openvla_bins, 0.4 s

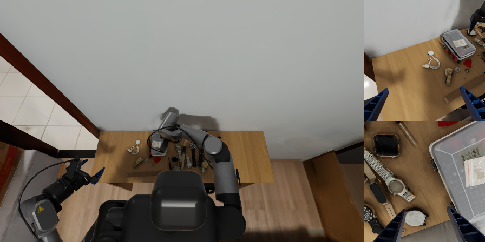R -67 127 1130, 1 40 92, -93 -33 16, 59. L -442 224 880, 34 -39 85, 92 34 -21, 101. Camera 1143, 0 -45 -89

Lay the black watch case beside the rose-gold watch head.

149 117 149 159 87 41 152 128 128 128 128 128 128 255
